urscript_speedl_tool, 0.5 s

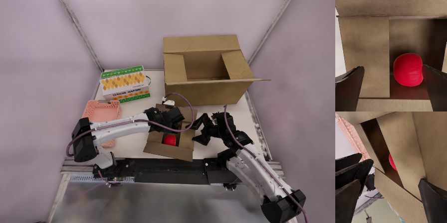R 123 701 276, -67 61 42, 45 79 -42, 85. L -17 697 313, 7 83 56, 99 2 -16, 87. Camera 838, 0 87 50, 100 1 0

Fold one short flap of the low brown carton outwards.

speedl(in_tool([0.000, 0.000, 0.000, 0.00, 0.00, 0.00]), a=5) # right
rq_move(1) # right
speedl(in_tool([-0.034, 0.004, 0.012, 0.32, 0.05, 0.34]), a=5) # left
rq_move(1) # left
